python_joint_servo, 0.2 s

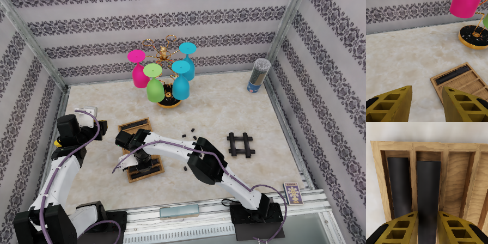R joints 63 140 120 -63 -3 -43, 222 147 32, 1 14 -99, 96 26 5, 19. L joints 11 65 39 -6 16 9, 356 312 187, 84 -15 -52, -17 -99 1, 34. Camera -127 -14 933, 53 -2 -85, -5 -100 0
right.servo_j([1.093, 2.445, 2.101, -1.098, -0.053, -0.757])
right.gripper.move(0.019)
left.servo_j([0.191, 1.135, 0.679, -0.109, 0.281, 0.164])
left.gripper.move(0.034)

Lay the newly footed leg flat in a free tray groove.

right.servo_j([1.096, 2.443, 2.104, -1.100, -0.045, -0.754])
right.gripper.move(0.030)
left.gripper.move(0.035)
